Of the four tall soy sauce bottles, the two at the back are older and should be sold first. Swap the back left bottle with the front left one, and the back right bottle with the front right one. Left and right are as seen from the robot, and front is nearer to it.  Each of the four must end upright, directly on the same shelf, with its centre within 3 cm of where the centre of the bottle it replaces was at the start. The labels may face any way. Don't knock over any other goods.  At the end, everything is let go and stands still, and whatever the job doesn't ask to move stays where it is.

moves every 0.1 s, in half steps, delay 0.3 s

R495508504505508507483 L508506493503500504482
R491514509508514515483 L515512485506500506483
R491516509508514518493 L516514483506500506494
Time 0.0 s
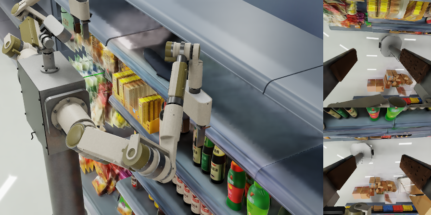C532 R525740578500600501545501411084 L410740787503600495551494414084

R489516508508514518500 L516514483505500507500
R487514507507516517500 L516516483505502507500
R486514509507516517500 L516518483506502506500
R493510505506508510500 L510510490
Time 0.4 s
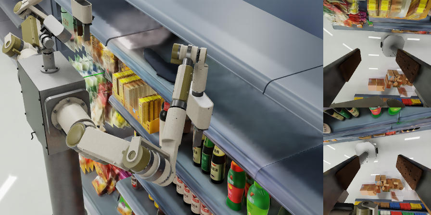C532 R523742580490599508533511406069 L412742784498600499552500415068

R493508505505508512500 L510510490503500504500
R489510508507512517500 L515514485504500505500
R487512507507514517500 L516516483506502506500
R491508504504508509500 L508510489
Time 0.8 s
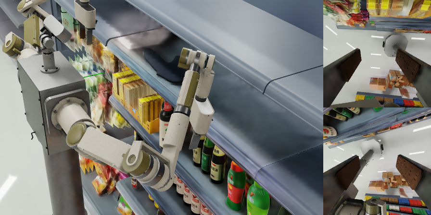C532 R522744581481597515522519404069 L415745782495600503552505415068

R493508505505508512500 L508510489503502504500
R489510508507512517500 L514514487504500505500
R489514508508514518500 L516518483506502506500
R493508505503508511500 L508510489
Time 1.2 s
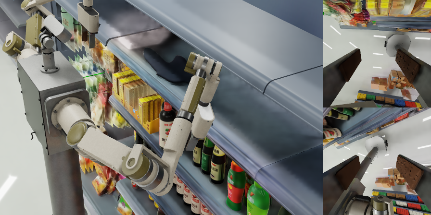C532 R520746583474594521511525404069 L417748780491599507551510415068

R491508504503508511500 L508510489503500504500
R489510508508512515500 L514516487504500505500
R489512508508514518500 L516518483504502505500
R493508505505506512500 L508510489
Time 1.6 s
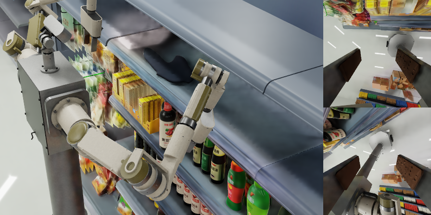C532 R519748584467590528500530405069 L419751777488599510551515415068

R491508504505506512500 L508510489503500504500
R489510508507512517500 L515516485506500506500
R489514508507514520500 L517518482507502504500
R494508503505506512500 L508510489
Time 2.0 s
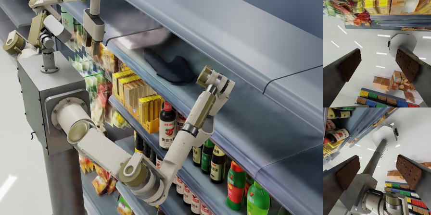C532 R517750585461585536488534407069 L422754775485598514550519416068

R493508505505506512500 L507510490503502504500
R491510509507512517500 L514514487504500505500
R489512508507514520500 L517518482505500503500
R491508504503506511500 L508512489
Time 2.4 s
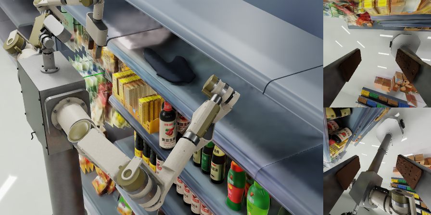C532 R516752587455578543477537410069 L424757772483597518549524416068

R493508505502506513500 L508510489503502504500
R491508509506510519500 L514514487505502503500
R489510508506512522500 L516518483507502504500
R493508505504506514500 L508512489
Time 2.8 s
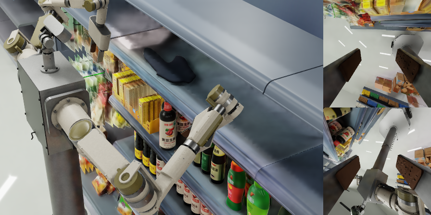C532 R515753588451571550465537414069 L426760770481596522548528417068

R493508505504506514500 L508512489504502502500
R491508509506508519500 L512516486505500503500
R491512509506510523500 L516518483505500503500
R493508505502506513500 L510512490
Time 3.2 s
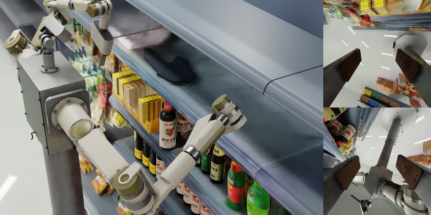C532 R514755590447563557454535418069 L429763768479594526547533418068

R493508505502504513500 L507512490504502502500
R493508510505506521500 L512516486506502501500
R490512510505508525500 L514520483508502502500
R493508505503506515500 L508512489
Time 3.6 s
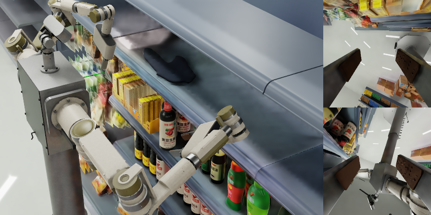C532 R513756591444555562445532422069 L431766765478593530546537419068

R494508506502504513500 L508512489504502502500
R493508510503506520500 L512516486506502501500
R492510511505508525500 L513520484506502501500
R494508506503504515500 L507512490
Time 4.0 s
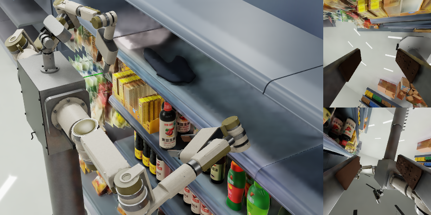C532 R512758593440544567436525427069 L434769763478591535545542421068

R494508506503504515500 L507512490504502500500
R493508510505506521500 L511516488506502501500
R492512511503506524500 L514520483506504501500
R493508508501504514500 L508512489
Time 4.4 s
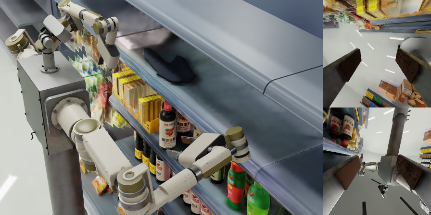C532 R511760595439535571430518431069 L436772761478589539545545422068

R493506508503504515500 L507514490503502499500
R493508510505506521500 L511518488505502498500
R493512510505506525500 L513522484507504499500
R494506506503502515500 L507512490
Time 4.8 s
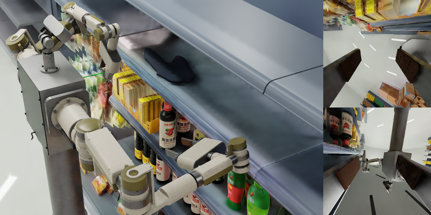C532 R511761597438526574425510434069 L438775759479588543543548424068

R493506508501502514500 L507514490503502499500
R494508511505506521500 L511518488505502498500
R493512512505506525500 L513522484507504499500
R495508509503502515500 L507514490
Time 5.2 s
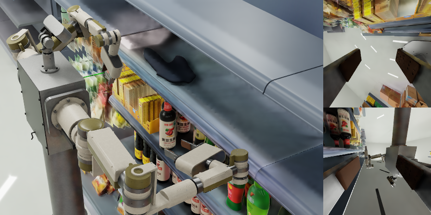C532 R510763598439516578422501438069 L440778757480586547543551425068

R495506509503502515500 L506514489503502499500
R494508511504506522500 L510518490505502498500
R494512511505506525500 L512522486505504498500
R496506507501502514500 L507514490
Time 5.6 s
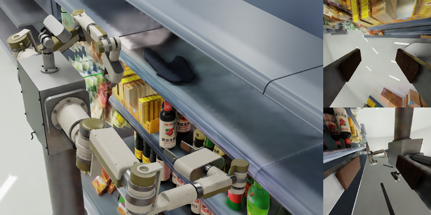C532 R510765600441506580420491441069 L442782755482584551542554427068

R495506509501502514500 L507514490503502499500
R496508512505504521500 L511518488505504498500
R495512513505504525500 L512522486506506497500
R495506509503502515500 L507514490
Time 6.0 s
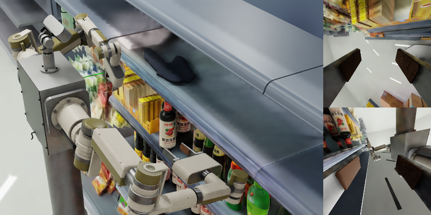C532 R510766602444496583419481444069 L444785752485582555541556428068

R495506509505502516500 L507516490501502498500
R498508512506502522500 L510520490504502497500
R497512514505502525500 L512522486505504496500
R495508509503502515500 L507514490
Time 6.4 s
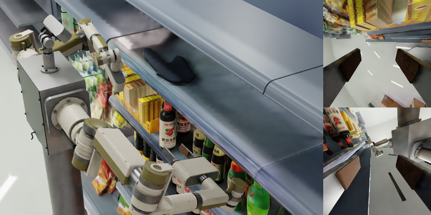C532 R509768603447487584421471446069 L446789750488581558541557429068

R496508507503502515500 L507514490501504498500
R499508511506502522500 L512518491505504496500
R497510514507502524500 L514522487505506496500
R495506509503502515500 L507516490
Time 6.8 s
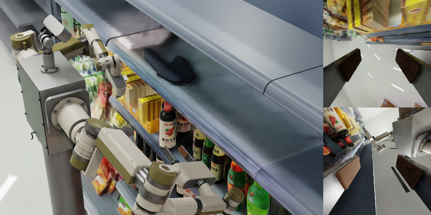C532 R509770605451478585425462447069 L448792749492579560541558429068

R495506509505502516500 L508516493502502496500
R498508512506502522500 L514520491503504495500
R497512514506502526500 L514524487503506495500
R498506508505500516500 L507514492
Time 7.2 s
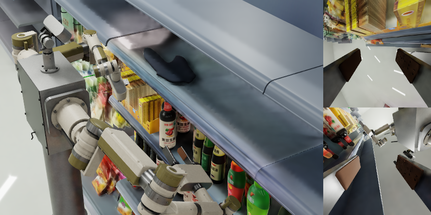C532 R509772607457469585430453447069 L451796747497577563541559430068

R498508508506500515500 L507514492501504498500
R501508512506502522500 L514520491503504495500
R499510515506502526500 L514524487504506493500
R497506510503502515500 L507516492
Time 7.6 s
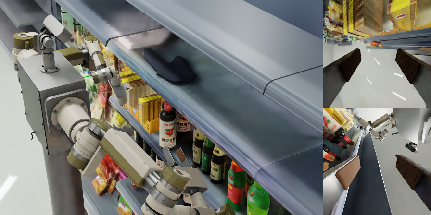C532 R509773609463460584436446446069 L453799745502576565542558430068

R497508510506502515500 L507516492499504497500
R499508511506502522500 L512520491501504494500
R497512514506502526500 L513524489502506492500
R498506508506502515500 L507516492
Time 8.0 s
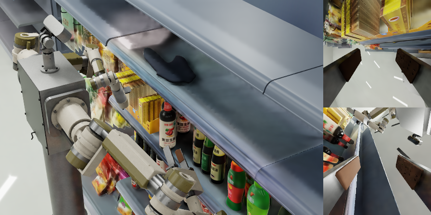C532 R509775611470453583443439445069 L456802743507575566542558430068

R498506508506502515500 L507516492500504496500
R501510512506502522500 L514520491502506492500
R499512515506502526500 L514524487502508492500
R497506510505502516500 L507516492
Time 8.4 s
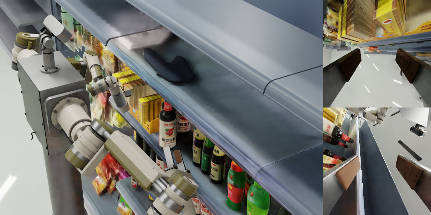C532 R509777613478446581451434443069 L458806742514573567543556429068

R498506508505502516500 L505516491500504496500
R501510512506502522500 L511520488501506489500
R500512513507502524500 L512524486501508489500
R498506508503502515500 L507516492501506494500
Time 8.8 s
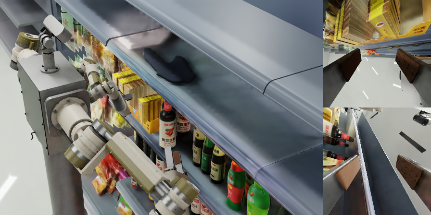C532 R510779615488441580460429442069 L461809740521571567543555428068

R500508509505502516500 L506516489502506492500
R501510512506504522500 L512518486503510486500
R499512515507502524500 L511524483502512483500
R500514513509502530500 L511522483502512480500
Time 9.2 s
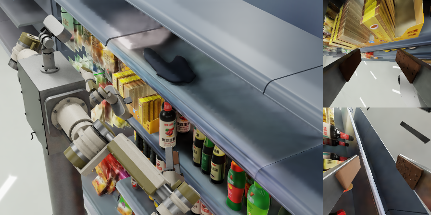C532 R510781618497437578470426440069 L463812737530568567544553427068

R500516516510504533500 L511522483503514477500
R498512512506504523500 L507516488504510484500
R500512513506504526500 L507514488504510484500
R502516517511504535500 L517508482504516475500
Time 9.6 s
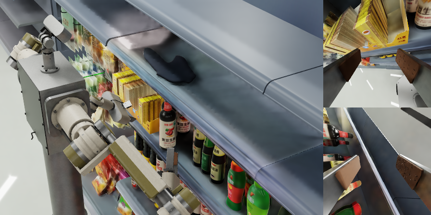C532 R510784621512434574484425436069 L466816733547560564544547424068

R498520520511504535500 L513506480504518475500
R499518518510504533500 L510500481503516477500
R499512511507504524500 L507500488503510486500
R499510511506504522500 L507498488502510488500
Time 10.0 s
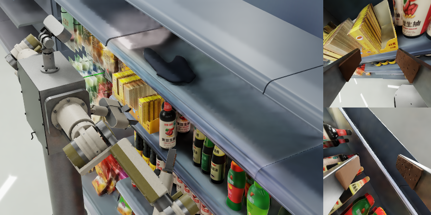C532 R511787624528435570498426432069 L469816729563549560544541420068

R501512512507504524500 L512490482501512482500
R500514513507502524500 L510490481501512482500
R500514513507502524500 L511488483501510485500
R501512512506504526500 L511488483500510487500
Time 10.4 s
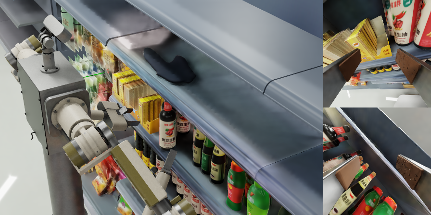C532 R511790626541437566509431429069 L472814726574539554542537417068

R501512512506504526500 L512486482499510486500
R500508509506502515500 L506492489499506493500
R500508509506504515500 L507492492499506493500
R501510512506504523500 L512486486498508487500
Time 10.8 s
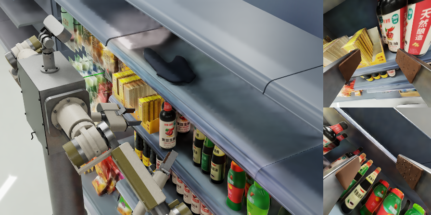C532 R511793629553443563520437425069 L474811721582530548539531413068

R499514511506504526500 L513484484496508486500
R499508506503502515500 L507494490499504493500
R498508508503502515500 L507494492498504495500
R501512510506504522500 L512486486496506491500
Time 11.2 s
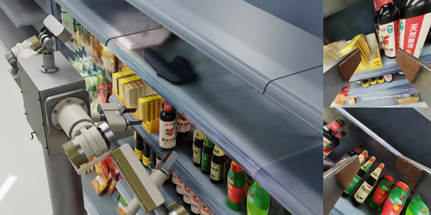C532 R511795631562449559527443422069 L476808719587524543537526411068

R500514513507504524500 L515482485497508489500
R500508509503502515500 L509490491499504493500
R499508506505502516500 L508492493498504495500
R500514509506502522500 L514486487495506493500
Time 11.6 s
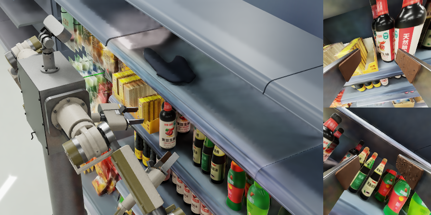C532 R512797633570456557533450420069 L478805716590520539535521409068

R500516513507502524500 L515482485496506491500
R500510509505502516500 L509490491498504495500
R500508509505502516500 L511490492498504495500
R501514510506502522500 L515486490498506492500
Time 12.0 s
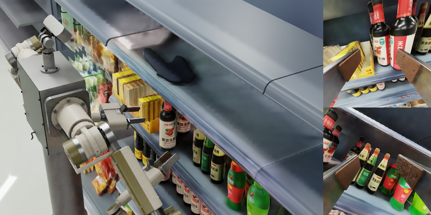C532 R512799635576464554539458418069 L480802713592515536533516407068

R501516512507502524500 L516482488496506491500
R498508508506502515500 L510492494
R498508508506502515500 L510492494499504497500
R501514510506502519500 L512488491497504496500
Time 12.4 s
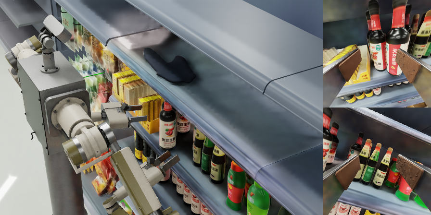C532 R512802637581472552543467416069 L482798711594511532531511406068

R501512510506502519500 L512486491497504494500
R500510509505502516500 L512488491497504494500
R498510508506500515500 L511490492497504496500
R498510508506500515500 L510490494499504497500
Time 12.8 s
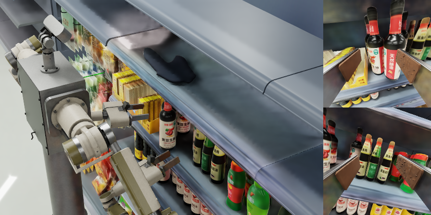C532 R512804638584480550546476414069 L484796709595508530529508405068

R499510506504502514500 L510490494499504497500
R499508506505502512500 L510492494499502497500
R499508506503502511500 L509494496499502497500
R499506506503500511500 L507494495497502496500
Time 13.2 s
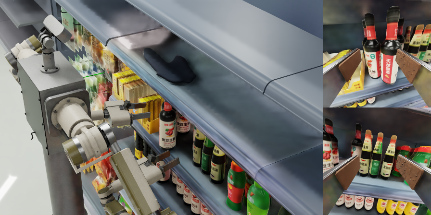C532 R512806640586486550547484413069 L486793708596505527527506404068

R500504504503500506500 L506496497
R501504503502502505500 L506498497
R498506504501502507500 L505496496500502500500
R497506505502500505500 L505496496498504499500
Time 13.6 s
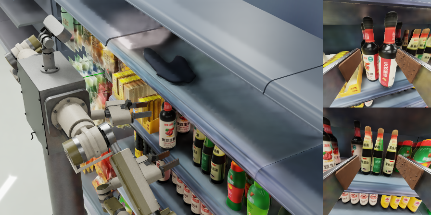C532 R512807641587490549548490413069 L488791707596503526526503403068

R498504504502500505500 L505498498
R499504502502500505500 L504498500
R498504504502500505500 L504498497501502498500
R498504504 L504498497
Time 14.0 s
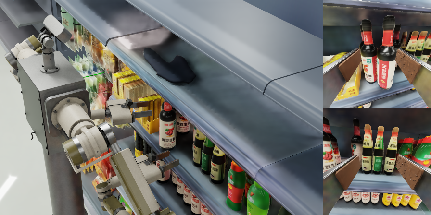C532 R512808641587493549548492413069 L488790706597503525525502403068

R498502504502502505500 L505500498
R499504502 L505500498500500500500
R499504502502500505500 L504500497
R499504502 L504500497498502499500
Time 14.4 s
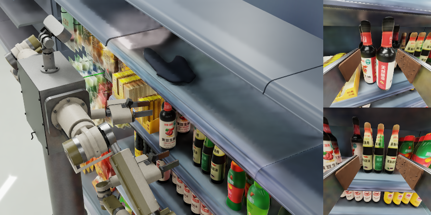C532 R512809642587495548548495413069 L489789706597502524524502403068

R498504504501500503500 L504498497
R498504504502500505500 L503498499
R499504502 L505500498
R499504502500502504500 L505500498501502498500
